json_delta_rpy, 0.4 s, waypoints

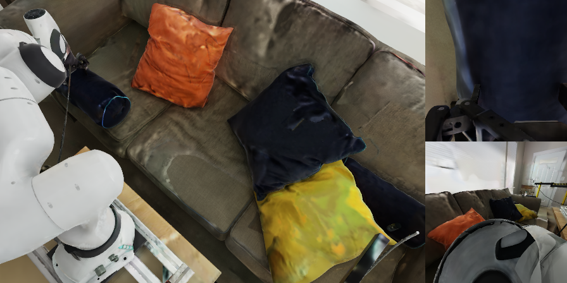R 303 677 292, 0 0 -100, 100 1 0, 88. Camera 87 -297 1316, 33 30 -89, 67 -75 0

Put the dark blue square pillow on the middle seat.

{"arm": {"position": {"x": 4.1, "y": -24.8, "z": 87.9}, "rotation": {"roll": 0.8, "pitch": -0.7, "yaw": -0.9}, "grip": 0.92}}
